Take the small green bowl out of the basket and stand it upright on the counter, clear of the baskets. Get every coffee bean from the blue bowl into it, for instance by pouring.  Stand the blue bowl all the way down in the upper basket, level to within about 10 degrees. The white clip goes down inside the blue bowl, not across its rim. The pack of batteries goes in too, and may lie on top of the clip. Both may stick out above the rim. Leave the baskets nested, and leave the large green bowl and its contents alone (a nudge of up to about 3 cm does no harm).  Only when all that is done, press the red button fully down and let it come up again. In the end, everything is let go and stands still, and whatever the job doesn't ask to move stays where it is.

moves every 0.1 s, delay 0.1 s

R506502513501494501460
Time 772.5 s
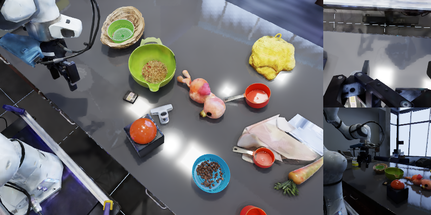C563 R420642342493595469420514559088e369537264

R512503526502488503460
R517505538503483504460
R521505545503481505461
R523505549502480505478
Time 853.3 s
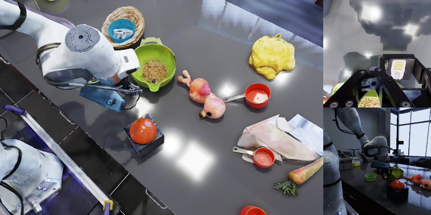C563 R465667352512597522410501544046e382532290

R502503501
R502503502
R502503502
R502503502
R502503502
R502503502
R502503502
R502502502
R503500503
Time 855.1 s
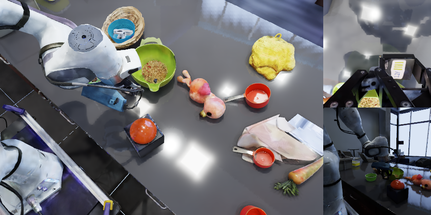C563 R466667353510597521410500543046e383532291

R496423506496497501490
R491420514496496500490
R488424521495496500490
R486443530495496501490
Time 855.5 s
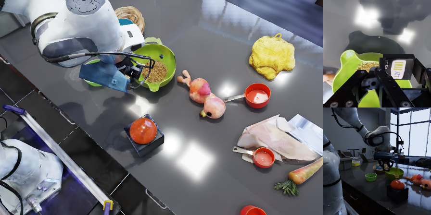C563 R468648357507598518407500537046e374533287

R485460537494497502490
R486474539495497502490
R487487544495497503490
R488497547495497504490
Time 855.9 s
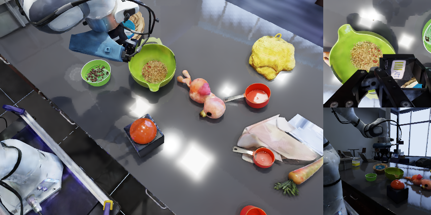C563 R465634367508599514405503532046e371534287

R489503549496497504490
R490508551496497505490
R489512552496498505490
R489513551497498504490
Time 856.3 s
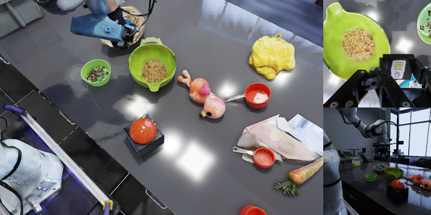C563 R463634379506599511404503527046e378533292

R489514551497498504490
R489515552497498503490
R489515551498499503490
R488516553498499503490
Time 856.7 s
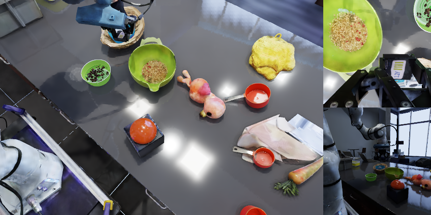C563 R461639392504600507403503524046e390533298

R488516554498498503490
R487516554498498503490
R486516555498498503490
R486516555498498503490
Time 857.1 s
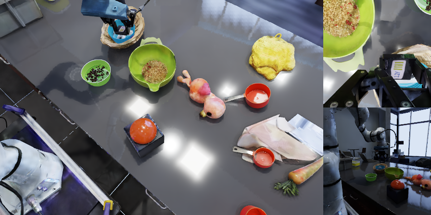C563 R460644405504600505402503521046e402535305

R485515552498499504490
R484515552497499504490
R485515551497499503490
R485514549496499503490
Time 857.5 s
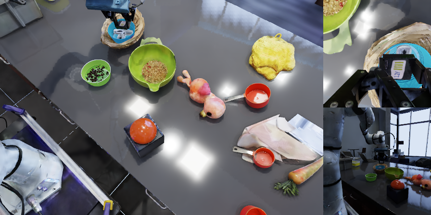C563 R458650419502600504402502518046e414541313

R486509537497499503490
R488511528497500502490
R490512521
R489512517
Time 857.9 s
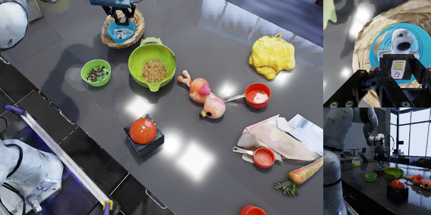C563 R456655429500600502401500516046e421547320

R488508513
R487507511
R488505509
R489505507
